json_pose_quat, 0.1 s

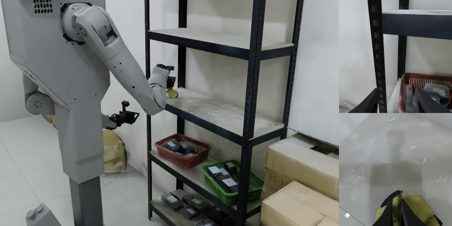R 671 81 512, 67 35 -65, 44 -90 -2, 10. L 474 192 351, 98 21 -3, 21 -98 1, 42. Base. Camera -701 -1462 1096, 62 70 -34, 75 -66 0
{"right": {"position": [0.671, 0.081, 0.512], "rotation": [0.104, -0.885, -0.203, -0.405], "gripper": 0.010}, "left": {"position": [0.474, 0.192, 0.351], "rotation": [0.069, -0.715, -0.079, -0.691], "gripper": 0.042}, "base": [0.000, 0.000, 0.000]}

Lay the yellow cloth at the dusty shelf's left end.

{"right": {"position": [0.680, 0.094, 0.502], "rotation": [0.117, -0.874, -0.235, -0.410], "gripper": 0.005}, "left": {"rotation": [0.069, -0.715, -0.079, -0.692], "gripper": 0.041}}
